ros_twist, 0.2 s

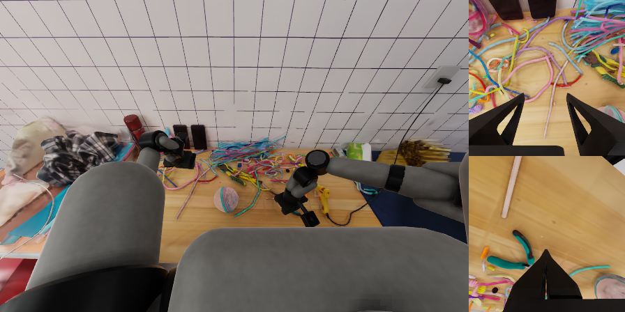R 321 -141 55, -8 -2 -100, -42 91 1, 0. L 501 281 133, 41 -3 -91, -9 -100 -1, 74. Base. Camera 63 60 631, 70 0 -71, 0 -100 -1

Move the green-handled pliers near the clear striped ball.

right_twist: {linear: {x: -0.006, y: -0.004, z: -0.002}, angular: {x: -0.01, y: 0.02, z: 0.00}}
right_gripper: {position: 0.000}
left_twist: {linear: {x: 0.000, y: 0.000, z: 0.000}, angular: {x: 0.00, y: 0.00, z: 0.00}}
left_gripper: {position: 0.075}
cmd_vel: {linear: {x: 0.000, y: 0.000}, angular: {z: 0.00}}
